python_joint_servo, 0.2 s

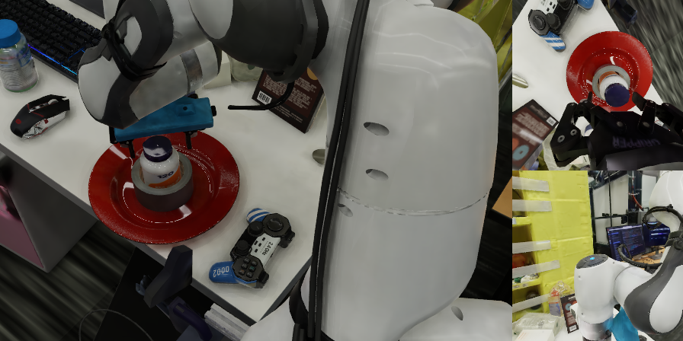R joints 40 20 22 -128 -13 148 25, 254 486 95, 1 0 -100, -72 69 -1, 88. Camera -229 -17 875, 53 35 -77, 56 -83 1
arm.servo_j([0.700, 0.355, 0.378, -2.239, -0.234, 2.585, 0.440])
arm.gripper.move(0.088)

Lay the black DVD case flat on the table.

arm.servo_j([0.582, 0.241, 0.431, -2.188, -0.086, 2.411, 0.163])
arm.gripper.move(0.087)
